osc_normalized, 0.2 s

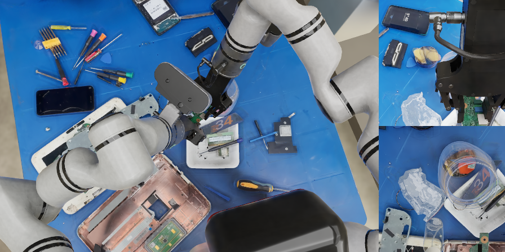R 331 -18 192, -24 37 -90, -84 -54 1, 27. L 306 14 199, 22 -36 -91, -85 -53 1, 17. Camera 129 70 959, 22 -6 -97, -28 -96 0

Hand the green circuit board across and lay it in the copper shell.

[0.000, 0.000, 0.000, 0.000, 0.000, 0.000, 0.45, 0.000, 0.000, 0.000, 0.000, 0.000, 0.000, 0.80]
